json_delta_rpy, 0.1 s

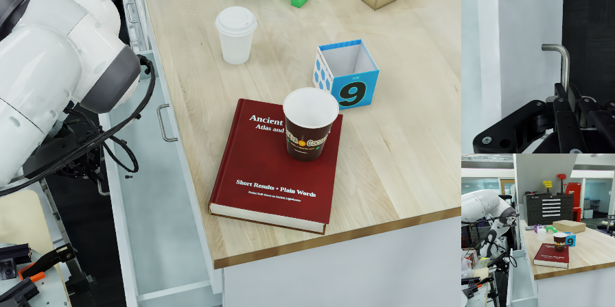R 261 436 -259, 41 -27 -87, -88 16 -46, 8. Camera 200 -456 871, 26 57 -78, 91 -41 0

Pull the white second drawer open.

{"arm": {"position": {"x": 0.8, "y": 0.1, "z": 0.0}, "grip": 0.00}}
